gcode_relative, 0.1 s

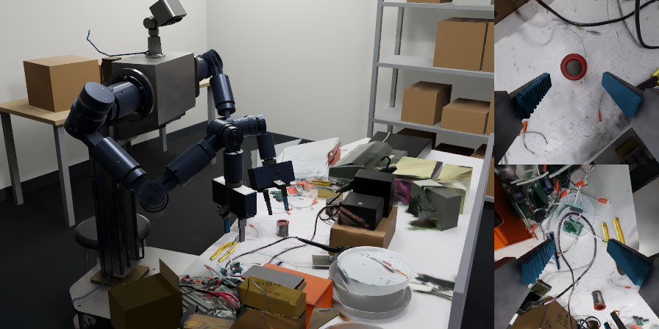R 412 -306 124, 1 1 -100, -86 51 0, 65. L 465 -22 90, 29 -24 -93, -62 -79 1, 63. Camera 950 -1678 884, -32 88 -34, 94 34 0

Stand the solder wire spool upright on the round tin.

T1 G91 G1 X0.0 Y0.0 Z0.0 A0.0 B0.0 C0.0 S63.9
T2 G91 G1 X-0.8 Y-0.4 Z-0.1 A-0.2 B0.2 C0.1 S62.7
